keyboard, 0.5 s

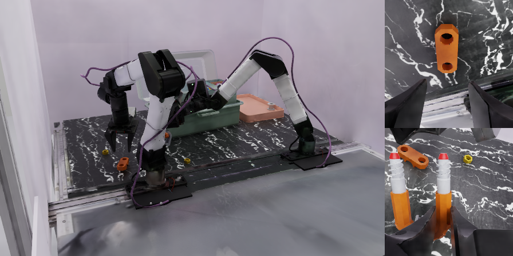R -126 461 1198, -90 20 -38, -42 -25 87, 17. L -252 502 1075, 0 99 16, 100 0 -4, 51. Camera 583, 0 37 93, 100 0 0

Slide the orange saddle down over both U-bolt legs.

R> a1 r1 w1 x17 L> a6 f26 w12 i2 j1 x1
